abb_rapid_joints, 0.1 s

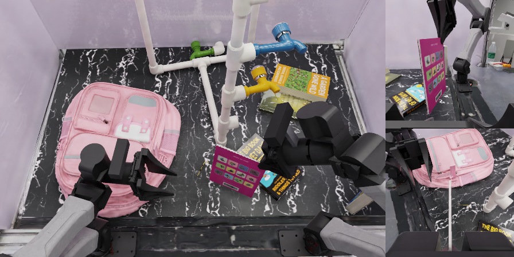R joints 41 53 73 -64 -21 -13, 125 -131 266, 27 71 -65, 90 -42 -8, 3. L joints -17 44 13 29 79 1, 119 95 172, -11 -99 -1, -99 11 2, 52. Camera -175 17 953, 51 2 -86, 0 -100 -3
T_ROB_R: MoveAbsJ [40.6,52.9,73.0,-64.4,-20.9,-13.1], vmax, fine, tool0;
T_ROB_R: g_MoveTo 2.9;
T_ROB_L: MoveAbsJ [-17.3,44.4,12.7,29.5,79.2,1.1], vmax, fine, tool0;
T_ROB_L: g_MoveTo 52.0;

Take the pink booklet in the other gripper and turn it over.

T_ROB_R: MoveAbsJ [54.3,61.6,76.2,-61.1,-19.4,-18.9], vmax, fine, tool0;
T_ROB_R: g_MoveTo 0.0;
T_ROB_L: g_MoveTo 52.2;
